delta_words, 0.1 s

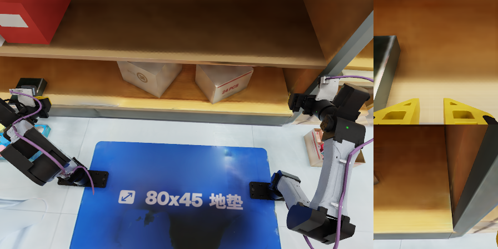R 439 602 438, 5 53 85, 100 -2 -5, 93. L -583 736 512, 3 36 93, 100 1 -4, 14. Camera 914, 2 88 47, 100 -2 0

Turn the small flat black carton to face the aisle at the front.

R right 0 L left 9 up 2 near 29 tipnear 6 ccw 1 tipright 1 open 18
